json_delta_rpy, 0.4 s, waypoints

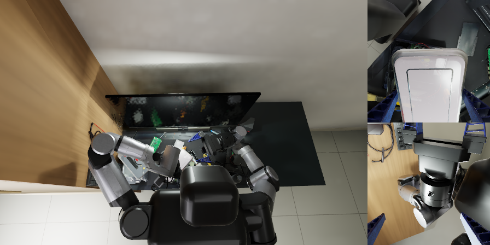R 276 -16 340, -33 91 26, -94 -34 0, 103. L 203 96 201, -2 4 -100, 68 73 1, 88. Camera 67 40 1253, 37 -1 -93, -3 -100 0

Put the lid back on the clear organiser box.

{"right": {"position": {"x": -0.1, "y": 0.1, "z": -0.1}}, "left": {"position": {"x": 11.9, "y": 4.6, "z": 51.6}, "rotation": {"roll": -2.0, "pitch": -1.3, "yaw": 6.8}, "grip": 0.79}}
